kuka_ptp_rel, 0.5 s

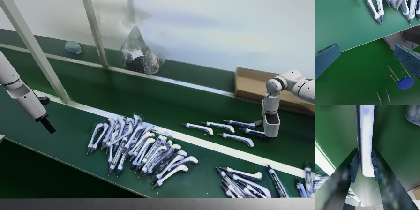R joints -9 65 -19 -39 84 82 -53, 478 -573 41, -13 -35 -93, 94 -33 -1, 19. L joints -142 -65 123 -106 -64 131 -16, 411 430 237, -6 -3 -100, -63 -78 6, 94. Torso joints 170. Base. Camera 59 -1 709, 69 -1 -72, 0 -100 1

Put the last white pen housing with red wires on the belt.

R: PTP_REL {A1 -2.82, A2 1.34, A3 0.62, A4 4.83, A5 -0.43, A6 -2.35, A7 -2.60}
R: GRIP(0.0)
